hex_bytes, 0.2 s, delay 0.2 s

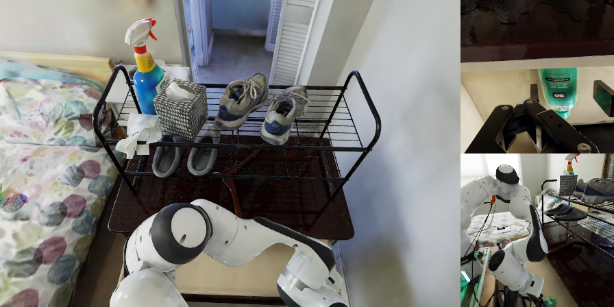R 265 996 192, 1 90 44, -100 0 3, 62. Camera 903, 1 80 60, 100 -1 0

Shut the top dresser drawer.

7F478A5F47EA8678264E2
